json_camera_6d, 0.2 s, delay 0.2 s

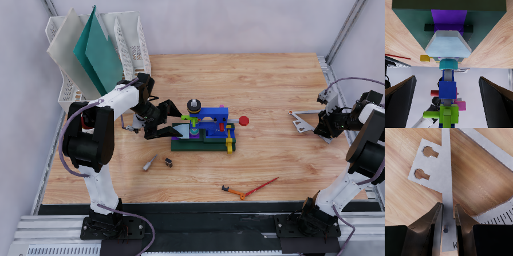R 463 5 1018, -44 -4 90, 76 -55 35, 13. L -53 -9 984, 53 47 71, 0 -83 55, 76. Camera 920, -1 -53 -85
{"right": {"position": [0.463, 0.005, 1.018], "rotation": [-0.479, -0.835, -0.271, 0.761, -0.549, 0.347], "gripper": 0.013}, "left": {"position": [-0.053, -0.009, 0.984], "rotation": [-0.845, 0.297, 0.444, -0.003, -0.834, 0.552], "gripper": 0.076}}

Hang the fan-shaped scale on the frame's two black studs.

{"right": {"position": [0.461, 0.004, 1.017], "rotation": [-0.472, -0.837, -0.279, 0.760, -0.546, 0.352], "gripper": 0.000}, "left": {"position": [-0.053, -0.009, 0.984], "rotation": [-0.845, 0.297, 0.444, -0.003, -0.834, 0.552], "gripper": 0.076}}
